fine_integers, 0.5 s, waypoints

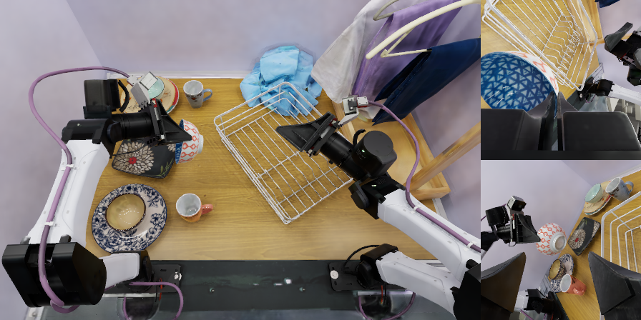R 291 -74 288, 69 72 9, 47 -35 -81, 81. L 293 171 268, 44 -79 -44, -28 -58 76, 4. Camera -111 42 853, 49 -1 -87, -1 -100 0
29133,-7438,28837,-15782,1159,-11125,8094,29321,17093,26827,20889,-551,6650,381

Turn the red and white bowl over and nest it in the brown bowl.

24980,-10711,28887,-17187,-520,-12163,8620,24282,21556,25479,23662,-2457,6456,0
